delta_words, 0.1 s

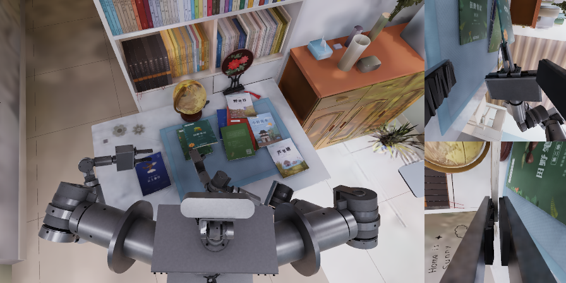R -87 1230 595, -37 33 87, 19 94 -27, 4. L -302 1198 549, 92 28 29, 24 -95 19, 68. Camera 1358, 2 88 47, 100 -2 0

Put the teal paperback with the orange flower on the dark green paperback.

R left 24 down 15 near 8 tipnear 3 ccw 4 tipright 1 close 4 L right 0 tipaway 0 close 1
